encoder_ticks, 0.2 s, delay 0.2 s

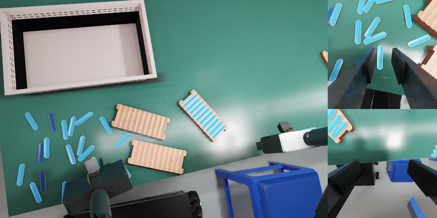R joints -71 72 100 -112 16 134 -4, 421 -426 116, -2 -2 -100, -1 -100 2, 80. L joints -100 -105 153 -95 24 106 -71, 437 90 54, 41 10 -90, 25 -97 1, 26. Camera 444 3 797, 17 -17 -97, -15 -98 15
1241,2870,3181,779,2232,3568,2005,80,913,852,3792,961,2317,3259,1244,26

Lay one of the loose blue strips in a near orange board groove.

1241,2870,3181,779,2232,3568,2005,80,931,882,3787,976,2314,3199,1242,24
